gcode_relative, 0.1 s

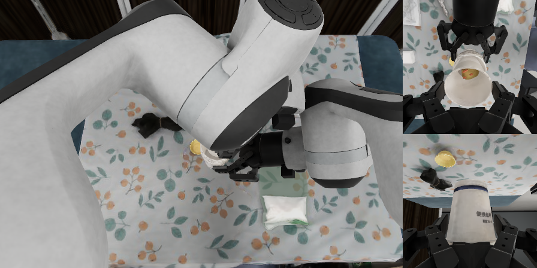R 366 -5 161, 0 88 -47, -100 0 0, 66. L 369 1 294, -1 14 -99, -100 -7 0, 71. Camera 149 19 837, 36 3 -93, 10 -100 0

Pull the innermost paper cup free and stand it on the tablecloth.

T2 G91 G1 X-8.1 Y14.7 Z5.5 A-0.3 B0.0 C5.2 S70.6
